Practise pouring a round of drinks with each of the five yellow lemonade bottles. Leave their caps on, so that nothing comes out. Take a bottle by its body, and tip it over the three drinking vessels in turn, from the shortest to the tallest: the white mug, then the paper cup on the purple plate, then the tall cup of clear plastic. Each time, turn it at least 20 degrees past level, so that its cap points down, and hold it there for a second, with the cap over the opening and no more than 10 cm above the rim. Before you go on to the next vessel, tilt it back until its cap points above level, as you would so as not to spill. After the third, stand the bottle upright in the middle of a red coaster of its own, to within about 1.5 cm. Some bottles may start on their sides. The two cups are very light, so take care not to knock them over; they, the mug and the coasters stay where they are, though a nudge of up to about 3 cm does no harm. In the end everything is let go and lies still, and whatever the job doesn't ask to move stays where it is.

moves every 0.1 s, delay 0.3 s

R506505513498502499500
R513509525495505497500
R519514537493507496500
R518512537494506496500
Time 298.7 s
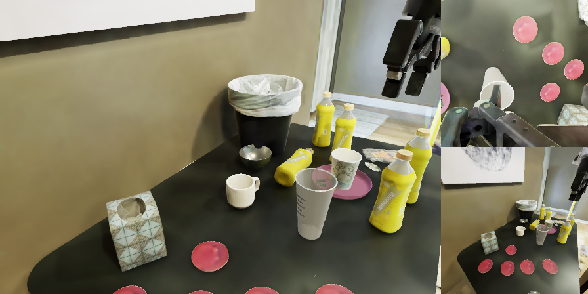C528 R570540356483598491423481440088e675466288

R518511540493507495500
R519510542492509495500
R521511546490510494500
R517508538492508495500
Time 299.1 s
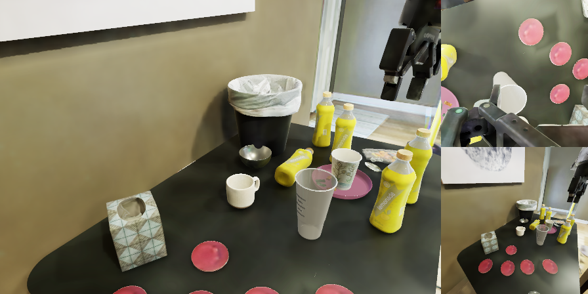C528 R575544363484598486418479447088e671463290

R519509538491509494500
R520509539490510493500
R523510540489511492500
R526511543488513492500
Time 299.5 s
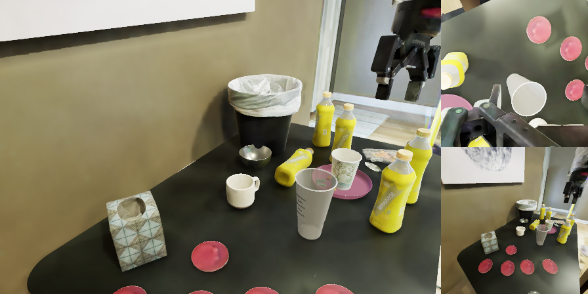C528 R579548373486597480412478457088e663457296

R527512545488515492500
R525511542489514492500
R525512542488516492500
R524512541488517492500
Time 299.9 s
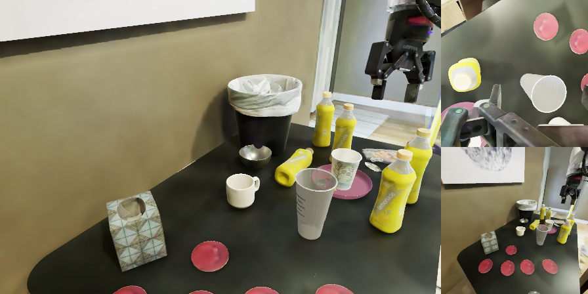C528 R585552383487595472407479470088e655453305

R521510537489516493500
R520511538489518494500
R519511539488519495500
R516509535489518496500
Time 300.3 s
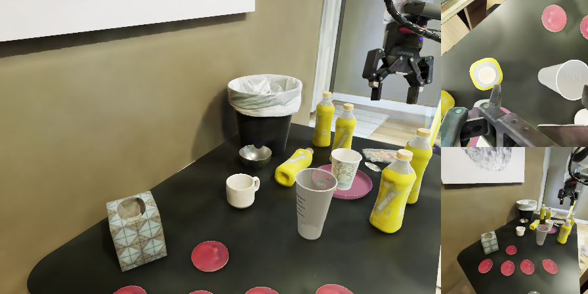C528 R592557395488593466402482487088e647450316

R517510537489519497500
R517512539489520497500
R514510534490518498500
R515512536490519498500
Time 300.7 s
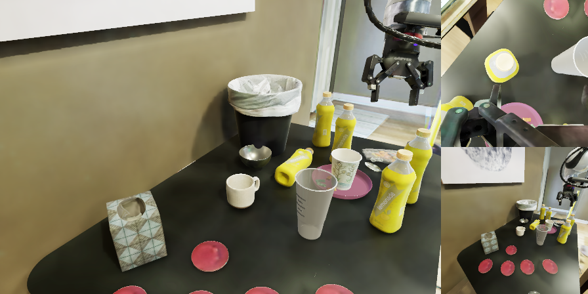C528 R599562405486591460401486505088e640450328

R516513538490521499500
R513510534491519499500
R515512537491520500500
R515513539491521500500
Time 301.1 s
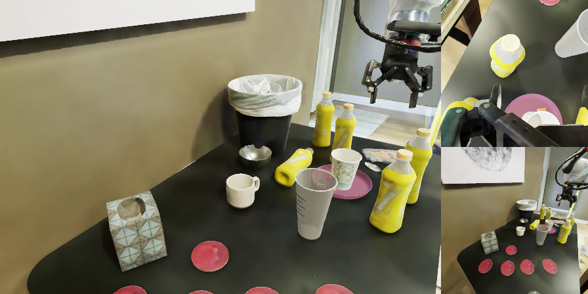C528 R604566415480588457403489523088e635452339

R513511534492518500500
R514514536492519501500
R514515539492521502500
R511513534492519502500
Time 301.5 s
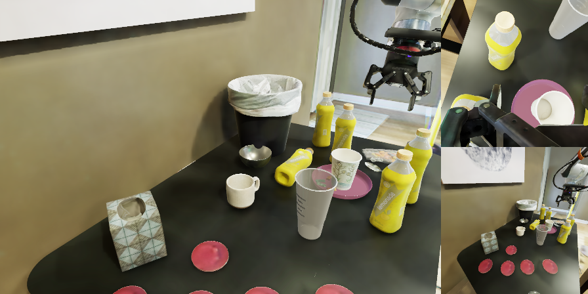C528 R608571424471585456410491542088e631456349

R513514537492519503500
R513516539492520504500
R510513535493518504500
R512516537492519505500
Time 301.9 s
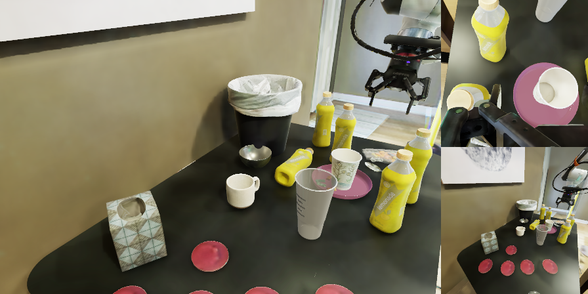C528 R613577434462582458419493559088e629461359

R512518539492520506500
R510515535493517505500
R510518537493518506500
R509519539492519507500
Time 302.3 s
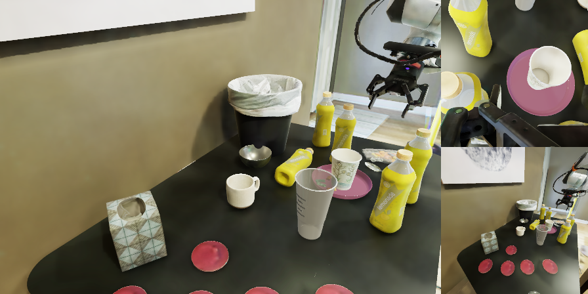C528 R616582443451579462432493573088e629467369

R506517536493517507500
R507519538493517508500
R506521540492517509500
R504519538493516509500
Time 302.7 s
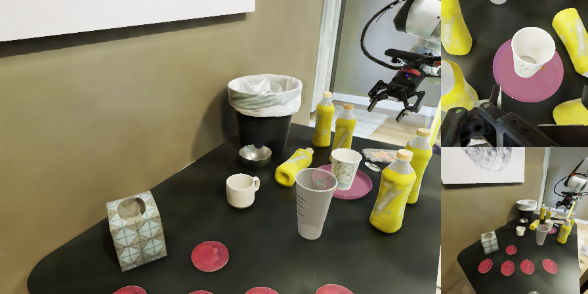C528 R620588453441574469447493585088e631474377

R504522539493516510500
R503523539493516511500
R502522538493515511500
R501515529494511509500
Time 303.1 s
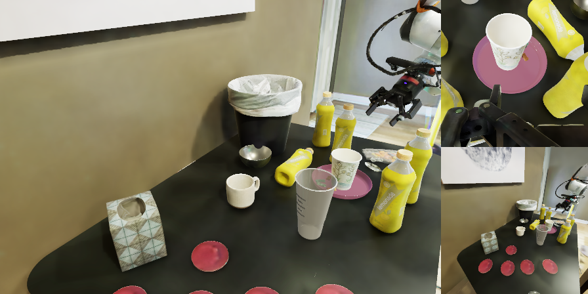C528 R622595463431569476462495592088e634483385

R500512526495509508500
R498509523495507507500
R496507522496507507500
R497506520496506506500
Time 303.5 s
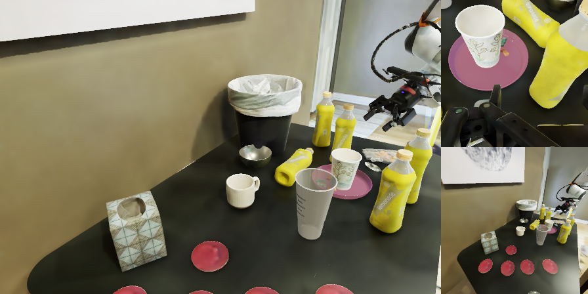C528 R624603471423562483476496597088e639493391

R497505517496505506500
R498503515497505506500
R498502514497504506500
R499501513497504505500
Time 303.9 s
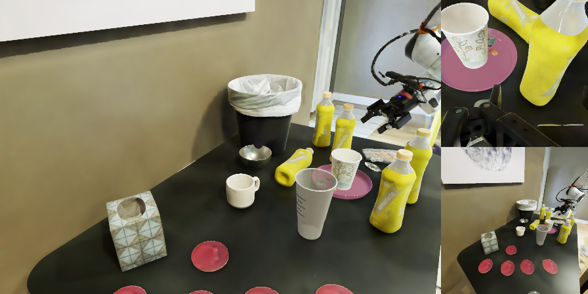C528 R623607476420559487482498598088e641499394

R499501513497504505500
R498500511497504505500
R498498509498503505500
R498497507498502504500
